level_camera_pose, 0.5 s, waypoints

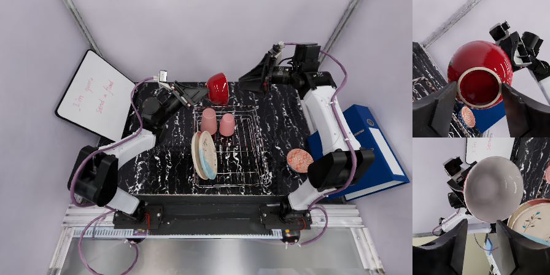R 124 465 493, -90 23 36, 30 94 14, 40. L -19 506 496, 73 -30 62, 18 -79 -59, 60. Camera 854, -1 86 51, 100 1 0
R531616373410523536530594514040 L495626374573470562518421441060

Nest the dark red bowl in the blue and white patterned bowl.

R527608375407515534521597514041 L495623374572466561515423438019
